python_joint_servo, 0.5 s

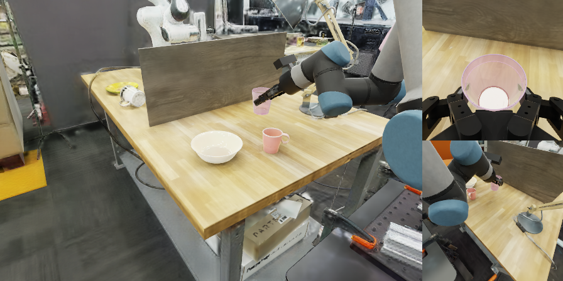R joints -213 -53 128 -206 -59 -31, 621 -88 115, 75 13 -64, 17 -98 0, 66. Camera 26 574 441, 71 -51 -49, -59 -81 -2
arm.servo_j([-3.715, -0.933, 2.240, -3.590, -1.024, -0.540])
arm.gripper.move(0.066)

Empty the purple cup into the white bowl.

arm.servo_j([-3.715, -0.950, 2.244, -3.578, -1.024, -0.540])
arm.gripper.move(0.026)
